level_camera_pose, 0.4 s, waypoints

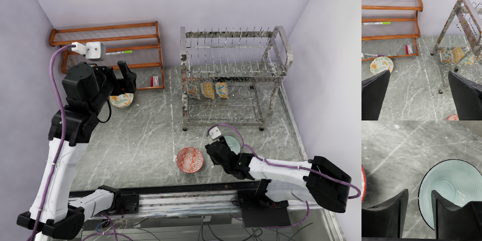R 156 916 377, -19 64 74, 88 -23 42, 37. L -195 525 473, 17 19 97, 98 -17 -13, 90. Camera 973, -1 86 50, 100 1 0
R539729344481564574588477542037 L451631368517519597598483487090

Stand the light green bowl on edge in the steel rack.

R538727346481561577589477540038 L451631368517519597598483486090
